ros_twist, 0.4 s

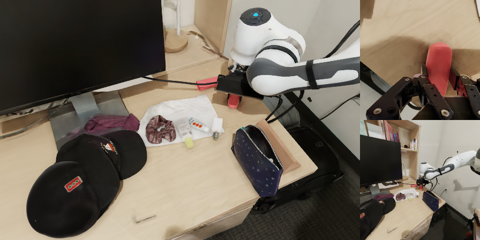R 727 -97 20, 11 -12 -99, 75 66 0, 38. Camera 316 398 686, 51 -33 -79, -54 -84 0

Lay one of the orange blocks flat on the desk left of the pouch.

twist: {linear: {x: -0.052, y: 0.208, z: 0.097}, angular: {x: 0.04, y: 0.00, z: 0.47}}
gripper: {position: 0.026}
